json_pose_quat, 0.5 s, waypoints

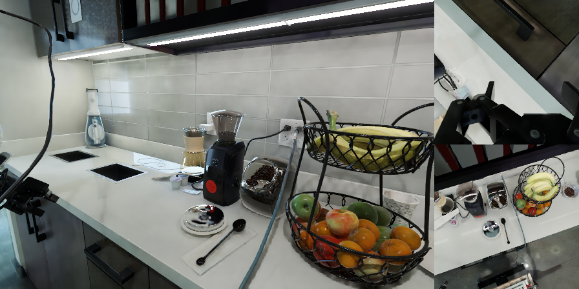R 278 295 38, 63 -41 -67, -23 72 -65, 88. Camera 13 -479 402, 84 49 -22, 51 -86 3
{"arm": {"position": [0.278, 0.295, 0.038], "rotation": [0.277, -0.225, 0.885, -0.299], "gripper": 0.088}}

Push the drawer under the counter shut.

{"done": true}
